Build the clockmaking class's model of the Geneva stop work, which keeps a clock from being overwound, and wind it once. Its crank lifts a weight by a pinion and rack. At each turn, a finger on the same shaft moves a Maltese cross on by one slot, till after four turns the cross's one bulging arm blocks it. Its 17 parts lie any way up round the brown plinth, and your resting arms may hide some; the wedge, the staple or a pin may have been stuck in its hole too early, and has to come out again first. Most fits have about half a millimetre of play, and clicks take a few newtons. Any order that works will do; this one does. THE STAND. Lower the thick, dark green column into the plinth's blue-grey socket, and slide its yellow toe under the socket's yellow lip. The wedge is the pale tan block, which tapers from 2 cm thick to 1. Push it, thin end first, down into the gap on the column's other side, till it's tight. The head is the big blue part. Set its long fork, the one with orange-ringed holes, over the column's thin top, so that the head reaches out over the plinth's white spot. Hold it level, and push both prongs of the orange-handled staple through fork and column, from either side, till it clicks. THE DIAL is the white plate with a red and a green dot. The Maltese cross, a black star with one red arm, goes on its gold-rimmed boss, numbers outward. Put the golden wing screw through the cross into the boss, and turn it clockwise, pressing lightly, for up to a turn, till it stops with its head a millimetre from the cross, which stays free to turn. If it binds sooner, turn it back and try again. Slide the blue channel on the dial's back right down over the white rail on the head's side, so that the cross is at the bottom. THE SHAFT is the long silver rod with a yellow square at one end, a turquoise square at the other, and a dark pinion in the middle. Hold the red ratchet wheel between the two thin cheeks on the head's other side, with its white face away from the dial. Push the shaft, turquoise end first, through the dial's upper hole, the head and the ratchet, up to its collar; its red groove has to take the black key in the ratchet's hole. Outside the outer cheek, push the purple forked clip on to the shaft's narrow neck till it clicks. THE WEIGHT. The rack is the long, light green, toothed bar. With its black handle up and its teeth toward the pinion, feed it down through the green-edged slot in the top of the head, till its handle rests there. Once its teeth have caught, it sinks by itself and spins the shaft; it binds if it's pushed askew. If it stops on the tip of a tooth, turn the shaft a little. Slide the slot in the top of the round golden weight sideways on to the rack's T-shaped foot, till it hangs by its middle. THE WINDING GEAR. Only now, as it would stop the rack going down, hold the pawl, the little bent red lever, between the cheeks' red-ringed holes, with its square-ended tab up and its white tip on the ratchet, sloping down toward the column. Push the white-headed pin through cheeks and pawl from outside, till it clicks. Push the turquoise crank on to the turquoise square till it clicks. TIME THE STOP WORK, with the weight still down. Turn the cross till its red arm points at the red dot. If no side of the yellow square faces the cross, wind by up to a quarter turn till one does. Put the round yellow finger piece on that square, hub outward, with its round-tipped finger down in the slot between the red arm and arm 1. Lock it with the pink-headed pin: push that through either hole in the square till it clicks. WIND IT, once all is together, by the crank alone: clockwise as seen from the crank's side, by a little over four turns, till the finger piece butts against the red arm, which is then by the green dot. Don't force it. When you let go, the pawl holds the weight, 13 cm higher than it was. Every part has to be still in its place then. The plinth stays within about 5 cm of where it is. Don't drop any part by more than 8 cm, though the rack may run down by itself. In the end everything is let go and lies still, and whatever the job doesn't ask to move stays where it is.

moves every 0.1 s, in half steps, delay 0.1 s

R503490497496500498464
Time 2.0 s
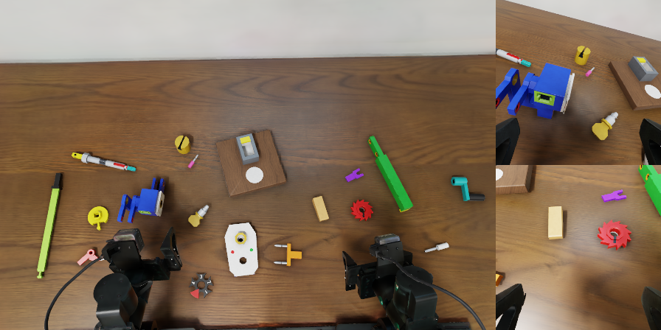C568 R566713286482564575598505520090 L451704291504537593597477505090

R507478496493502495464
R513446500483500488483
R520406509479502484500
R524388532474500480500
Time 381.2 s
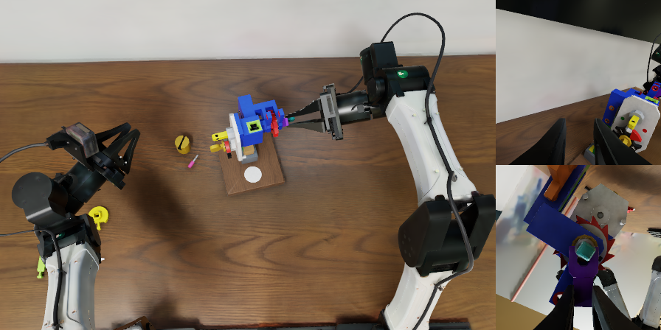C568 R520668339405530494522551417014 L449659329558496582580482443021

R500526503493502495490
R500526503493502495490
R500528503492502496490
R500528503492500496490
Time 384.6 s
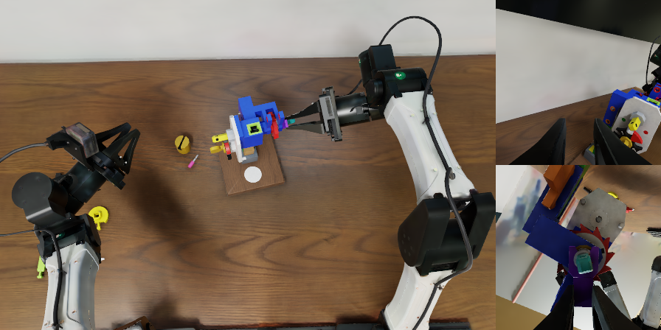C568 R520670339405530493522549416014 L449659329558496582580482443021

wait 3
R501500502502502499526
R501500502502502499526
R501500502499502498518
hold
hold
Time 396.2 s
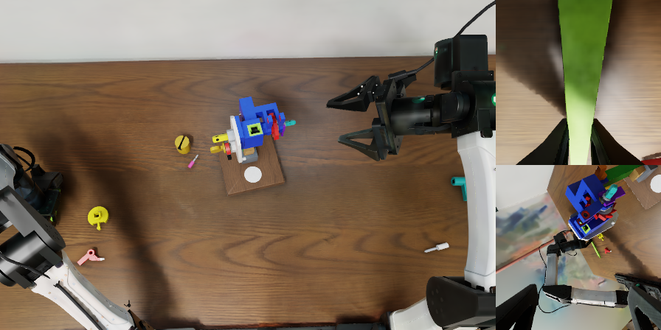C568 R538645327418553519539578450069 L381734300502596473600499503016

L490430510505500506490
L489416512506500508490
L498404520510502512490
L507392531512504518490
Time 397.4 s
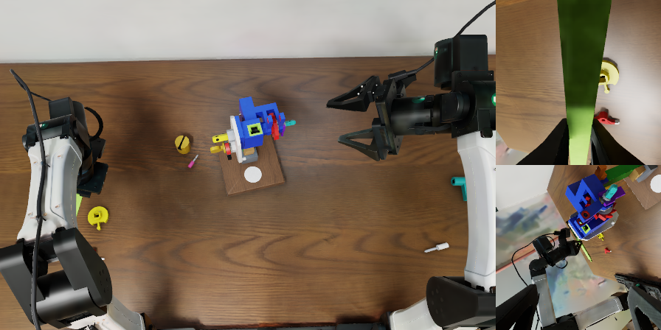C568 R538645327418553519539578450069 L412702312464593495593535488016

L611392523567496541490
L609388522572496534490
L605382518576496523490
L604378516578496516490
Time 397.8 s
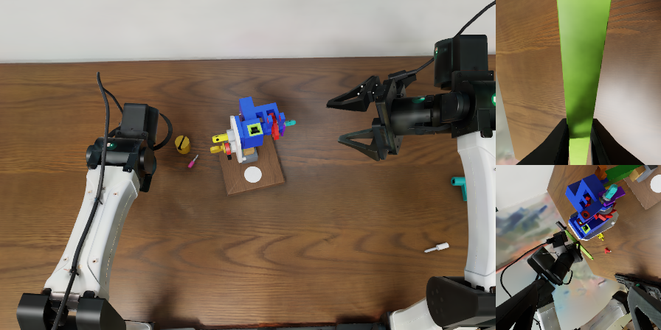C568 R538645327418553519539578450069 L434689318449582526584554496016

L601374510579494505490
L602372507578494498490
L599364504578496491490
L599350507579496482490
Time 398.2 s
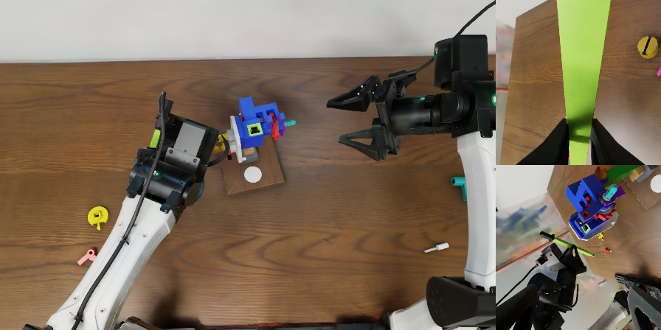C568 R538645327418553519539578450069 L455675320449566554582556509016

L598338505579496474490
L598334503577498468490
L596338504571498463490
L595342505564498461490
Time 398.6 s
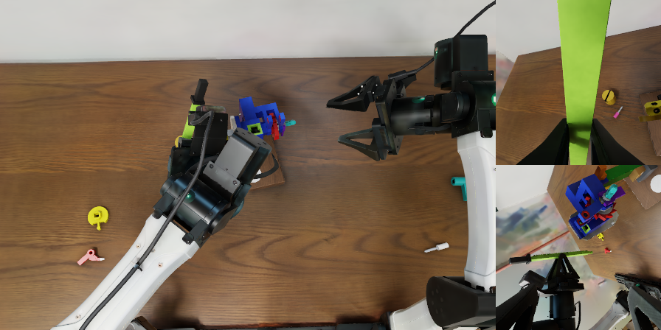C568 R538645327418553519539578450069 L475656323459550577589540521015

L598356518558498460490
L604372526551500461490
L601402539543502465490
L596424548539502468490
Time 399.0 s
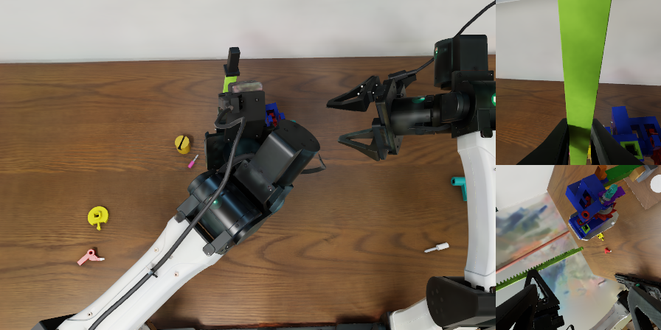C568 R538645327418553519539578450069 L497635330472531591596511526016

L559464534525498480490
L525492515514498489490
L504488499509498495490
L495484491507498496490
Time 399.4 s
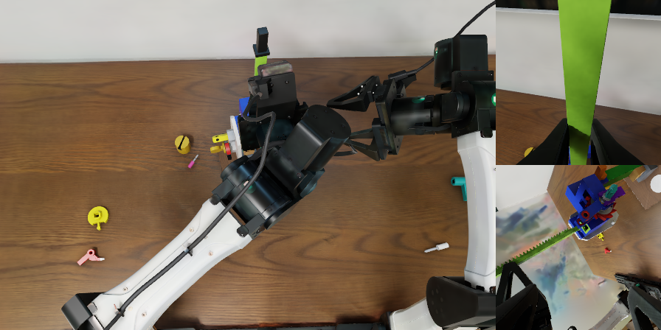C568 R538645327418553519539578450069 L505635336475525594597501525016

L493482488506498498490
L493482488506498498490
L491478486506498498490
L491478486506498498490
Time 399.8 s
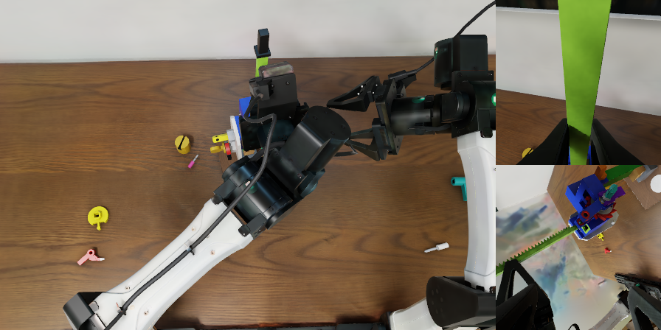C568 R538645327418553519539578450069 L505635336475525594597500526016

L493478488506498498490
L493478488
L494482489
L495488494
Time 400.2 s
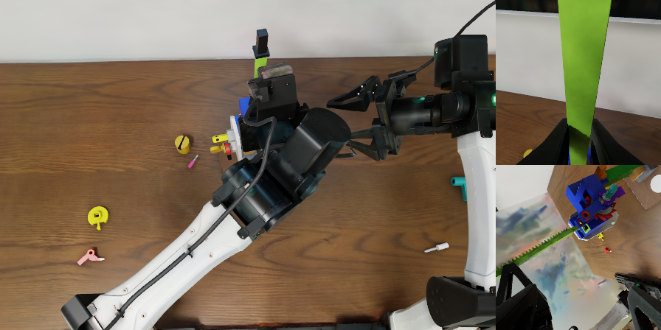C568 R538645327418553519539578450069 L504633335474523594596499527016

L499496498
L501504502
L504504502
L504504502
L501504502
L504504502
L503504500
L501504502
L501502502
L501502502
L503506500
L503508497497502500490
L505512496
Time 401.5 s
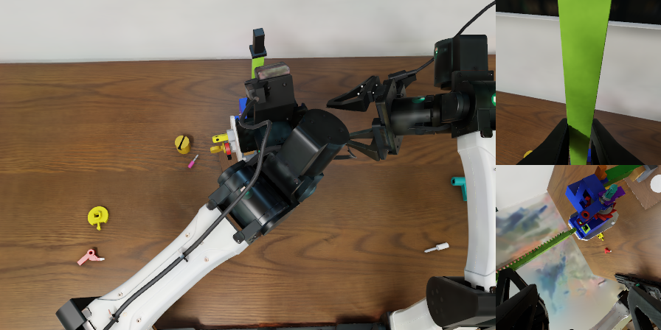C568 R538645327418553519539578450069 L504632334474522594596499527016

L503512495
L502512496
L500508497
L500504497
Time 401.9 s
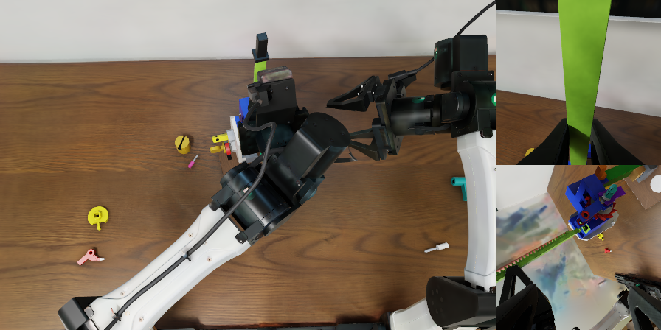C568 R538645327418553519539578450069 L505635334474524594596501526016

L500504497
hold
L497496497
L496490495502500493490
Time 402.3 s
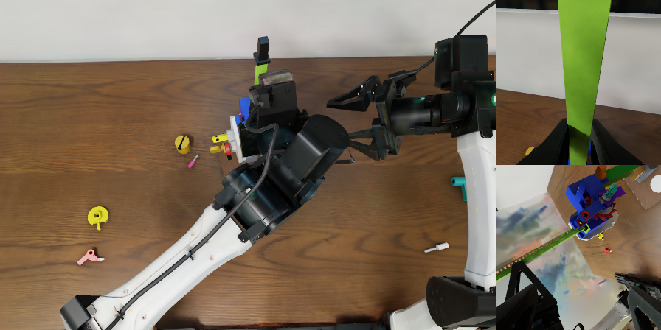C568 R538645327418553519539578450069 L505637334474524594596502526016

L496490495502500493490
L496490495502500493490
L496490495
L496490495
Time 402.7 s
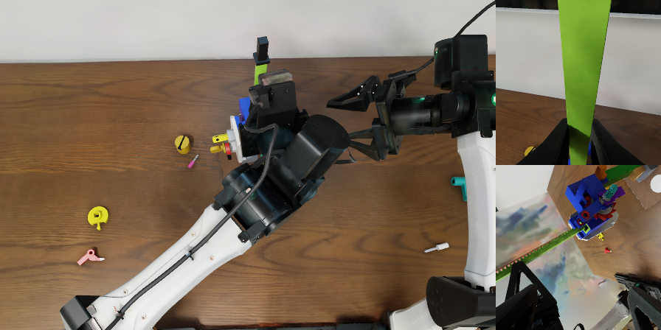C568 R538645327418553519539578450069 L505637334474524594596500526016

L497492497
L499496498
hold
hold
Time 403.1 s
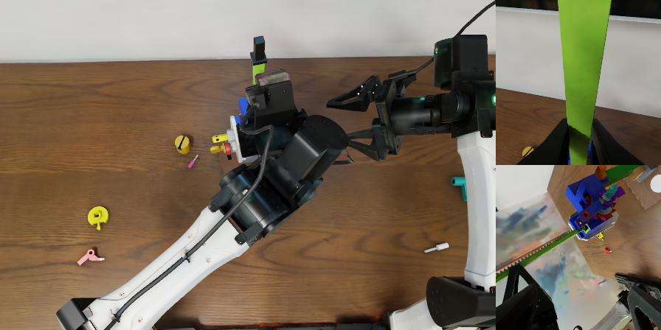C568 R538645327418553519539578450069 L505636334475524594596498526016

hold
hold
hold
L500500500
L500502497
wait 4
L499504498
L499504498
L500506500
L500504500
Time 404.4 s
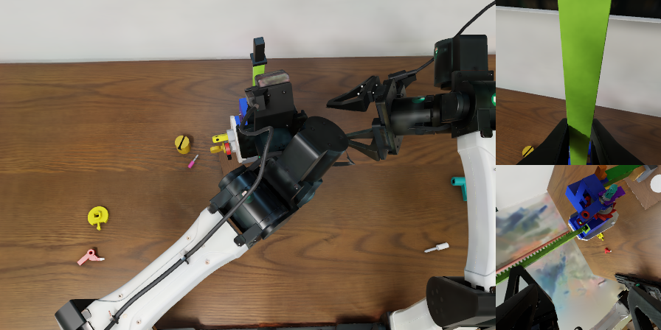C568 R538645327418553519539578450069 L505636333475524594597498526016

hold
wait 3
L500502500
L500504500
L498504501
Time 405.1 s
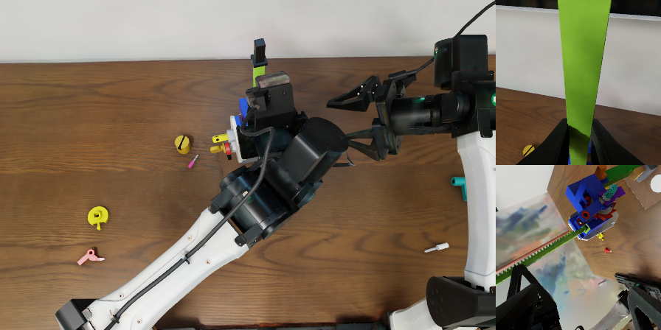C568 R538645327418553519539578450069 L505637333475524594597499526016

L498504501
L498504501
L498504501
L496504501
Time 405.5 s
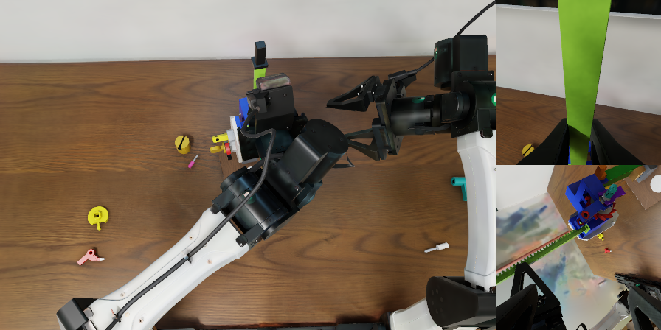C568 R538645327418553519539578450069 L505638333475524594597499526016

L494506502
L495508504
L497510505
L497512505
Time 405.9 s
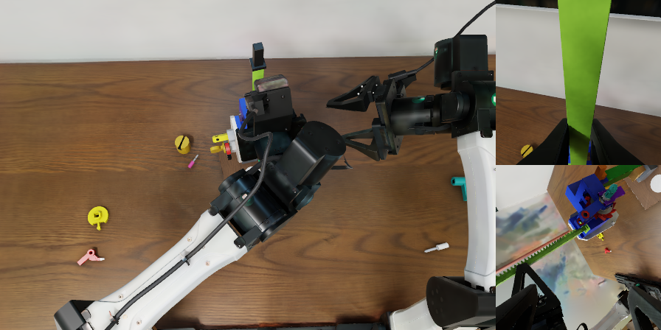C568 R538645327418553519539578450069 L504638333475523594597497526016

L497514505
L498516507
L498518507
L498520507
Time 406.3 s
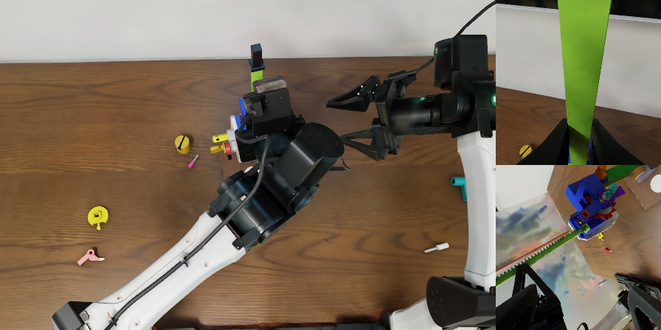C568 R538645327418553519539578450069 L504638333476523594597496526016

L501524507497500505490
L501526507495500507490
L499528508495500507490
L500530510494500508490
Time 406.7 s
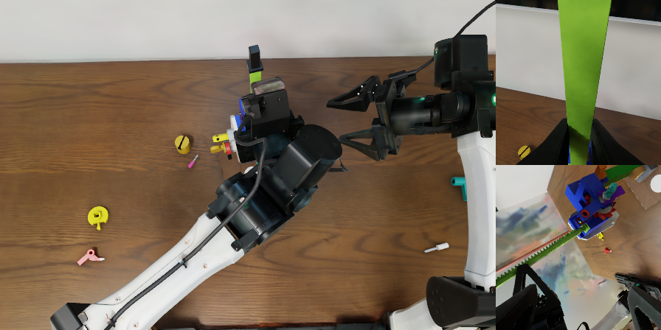C568 R538645327418553519539578450069 L504638333476522595596495526016

L502532509494500508490
L503534510494500508490
L503536510492500509490
L505540512492500509490
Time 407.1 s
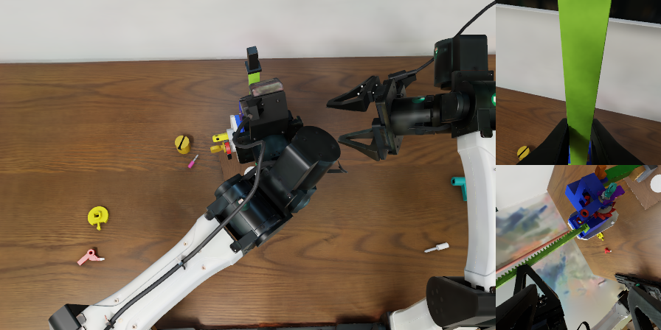C568 R538645327418553519539578450069 L504638333475521595596494526016

L505542512492500509490
L505544512490500510490
L506546511490502510490
L507548512490502510490
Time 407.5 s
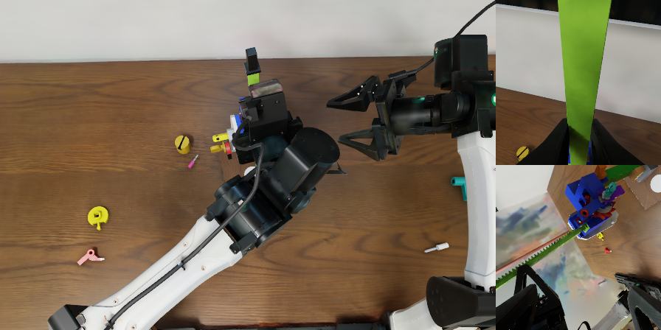C568 R538645327418553519539578450069 L503638332475520595596493527016

L507550512489502512490
L509550514489502512490
L509550514489502512490
L509550514487502513490
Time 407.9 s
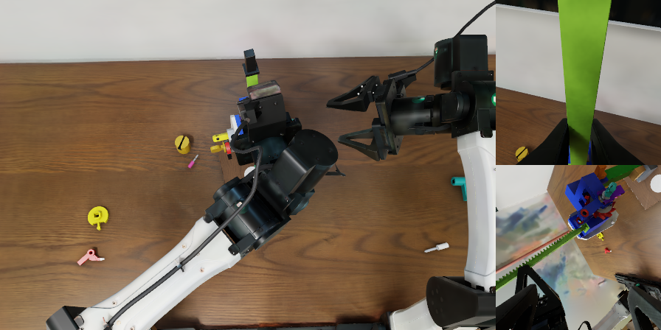C568 R538645327418553519539578450069 L503638332475520595596492527016

L511550514487502513490
L511550514487502513490
L511548514487502513490
L511548514487502513490
L511544514489502512490
L510544515489502512490
L509544514489502512490
L509544514489502512490
L509544514489502512490
L509544514489502512490
L509544514489502512490
L509544514489502512490
L509544514489502512490
L509544514489502512490
L500500500500500500490
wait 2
L501504502
L509506508491502508490
L517506514484504515490
L517500512489504512490
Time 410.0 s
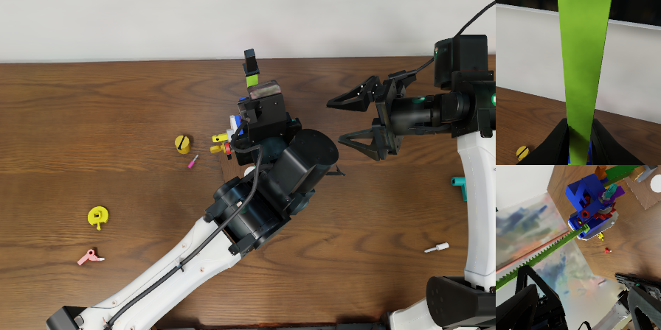C568 R538645327418553519539578450069 L504638333475522594596495527016

L512500505495504507490
L504500502
L498500501498502501490
L497502505
L495504507496504501490
L495504509493504501490
L497506513491504502490
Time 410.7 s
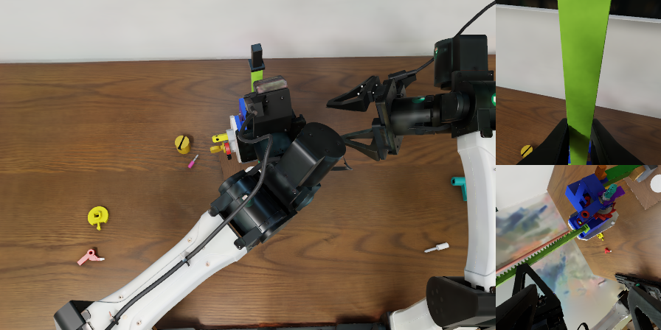C568 R538645327418553519539578450069 L504638333475523594596497527016

L503504513491502502490
L510506512493502504490
L513506510497502505490
L512506508497502505490
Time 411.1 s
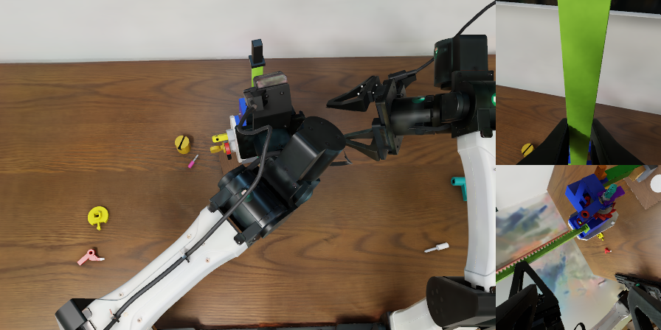C568 R538645327418553519539578450069 L504638334476525594597498526016

L514510504498502507490
L517510502498502507490
L513510497501502507490
L510508497502500506490
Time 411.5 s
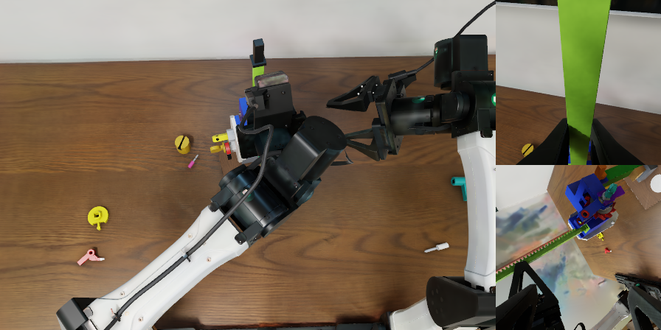C568 R538645327418553519539578450069 L505638334475525594597499526016

L503506495503500503490
L498502494
L493504498500502497490
L492506499
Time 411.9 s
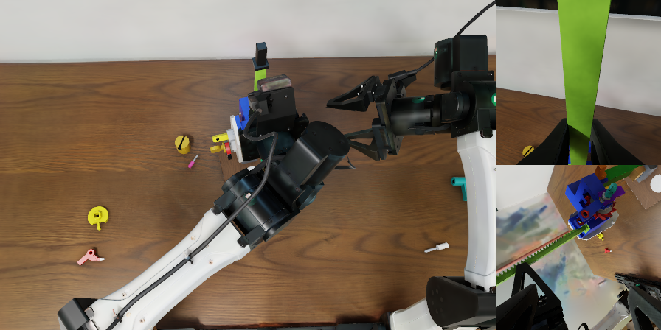C568 R538645327418553519539578450069 L505638333474523594596499526016

L491506502496502498490
L492508506494502499490
L496506511493502498490
L496506514492502499490
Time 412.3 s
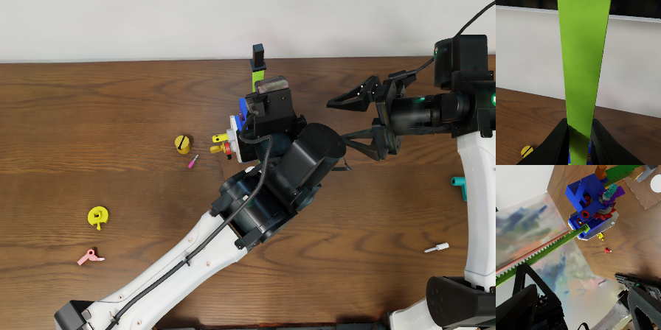C568 R538645327418553519539578450069 L504638333475523594596497526016

L501508514493502501490
L510508512493502504490
L510508510495502507490
L511508507
